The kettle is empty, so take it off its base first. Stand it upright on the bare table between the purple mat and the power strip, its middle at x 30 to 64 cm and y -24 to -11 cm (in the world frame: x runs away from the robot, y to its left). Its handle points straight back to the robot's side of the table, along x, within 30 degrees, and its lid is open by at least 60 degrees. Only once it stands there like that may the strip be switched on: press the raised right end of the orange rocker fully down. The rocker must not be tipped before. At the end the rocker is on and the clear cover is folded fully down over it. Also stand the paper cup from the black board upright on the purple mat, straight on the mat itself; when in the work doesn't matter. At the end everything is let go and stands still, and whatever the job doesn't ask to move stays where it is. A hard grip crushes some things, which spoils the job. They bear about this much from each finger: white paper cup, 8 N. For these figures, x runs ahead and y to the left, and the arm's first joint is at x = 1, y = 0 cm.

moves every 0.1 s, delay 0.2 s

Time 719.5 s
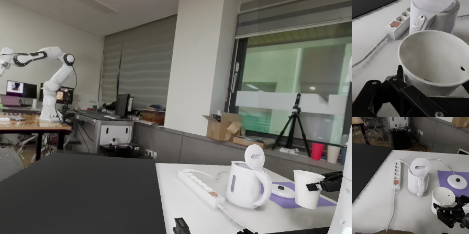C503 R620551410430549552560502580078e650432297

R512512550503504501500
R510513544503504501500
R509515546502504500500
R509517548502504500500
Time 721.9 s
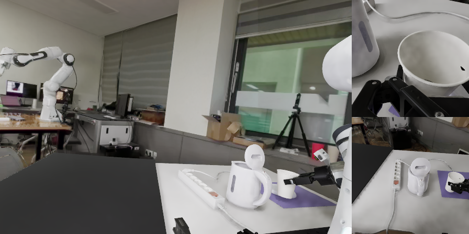C503 R633567458435546560569503572078e659459332

R496526501502500497500
R497523501502499497500
R497521501502499496500
R496521500502499496500
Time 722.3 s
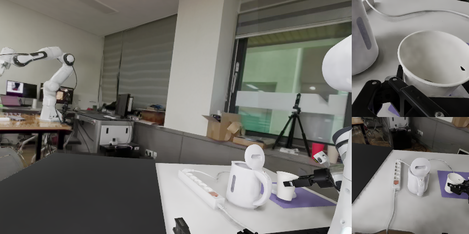C503 R633569458435546561570504571078e659461333

R495520500502499496500
R495518500
R497512501
R500506501
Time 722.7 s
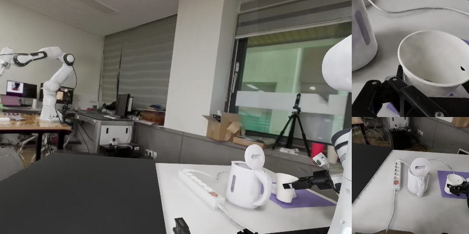C503 R633571458436547561569501572078e660462333

R502501501
R502498500
R501497500
R500497499
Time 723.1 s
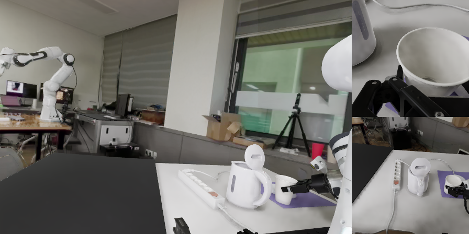C503 R632575459437547562569500572078e660465333

R499497499
R499497499
R499497499
R499497499
R499497499
R499498499
R499498498
R499499498
R499499498
